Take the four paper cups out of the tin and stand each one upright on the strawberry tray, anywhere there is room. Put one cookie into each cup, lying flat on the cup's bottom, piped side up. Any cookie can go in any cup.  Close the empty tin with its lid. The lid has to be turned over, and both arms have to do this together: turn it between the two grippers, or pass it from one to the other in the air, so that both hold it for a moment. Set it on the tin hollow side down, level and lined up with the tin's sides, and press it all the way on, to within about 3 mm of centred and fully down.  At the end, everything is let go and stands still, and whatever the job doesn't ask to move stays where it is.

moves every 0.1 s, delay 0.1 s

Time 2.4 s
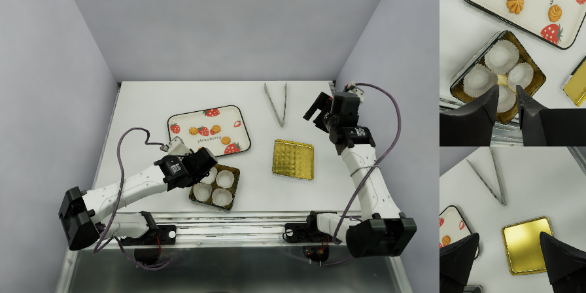C560 R588673383517556581587530461084 L481701344500579561575459552020

L521517494495500496500
L518514495496500497500
L517515495496500498500
L515515495496500499500
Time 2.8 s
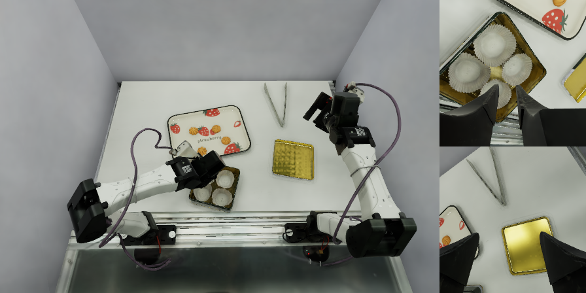C560 R588673383517556581587530461084 L489708342504583556573459554020

L512512496497500499500
L509510497
L508509497498500499500
L507509496
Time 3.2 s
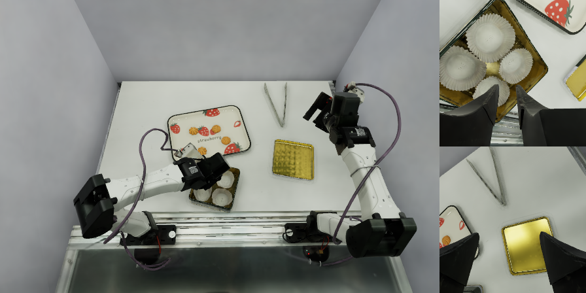C560 R588673383517556581587530461084 L493711341506584554573460555020

L507510496498501500500
L506511496
L504509497
L502507497
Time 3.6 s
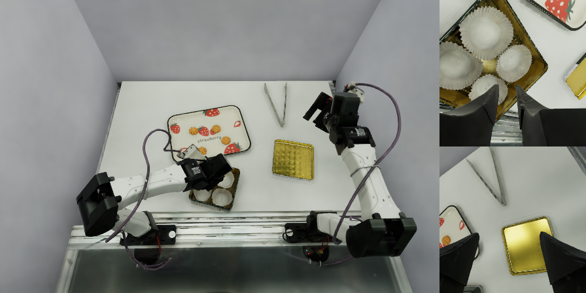C560 R588673383517556581587530461084 L495713341507585553573459555020

L500505498
L499504498
L499504498
L498504498
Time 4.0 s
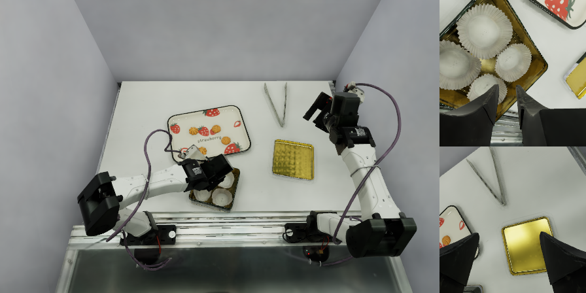C560 R588673383517556581587530461084 L496713341508585553573459555020

L498504498
L498503499
L499502500
hold
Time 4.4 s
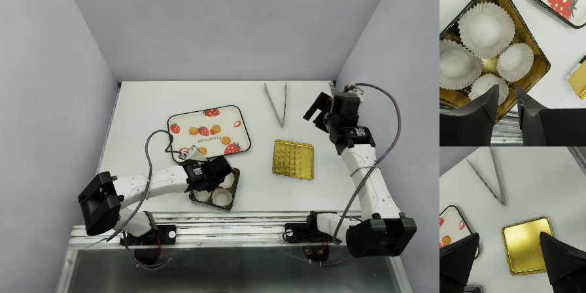C560 R588673383517556581587530461084 L496714340507585552573460555020

hold
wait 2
L499513500
L499524500
L499528500500499501500
